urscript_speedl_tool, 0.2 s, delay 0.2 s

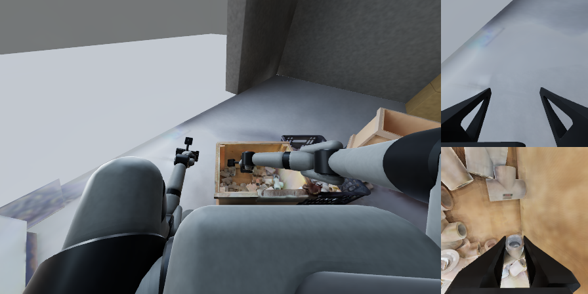R 157 659 445, 12 93 34, 10 -35 93, 32. L -212 618 530, -11 65 75, 98 20 -3, 89. Base. Camera 740, 0 72 69, 100 0 0

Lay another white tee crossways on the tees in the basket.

speedl(in_tool([-0.005, 0.000, 0.001, 0.00, 0.00, 0.00]), a=5) # right
rq_move(197) # right
speedl(in_tool([0.000, 0.000, 0.000, 0.00, 0.00, 0.00]), a=5) # left
rq_move(2) # left
set_base([0.000, 0.000, 0.00])
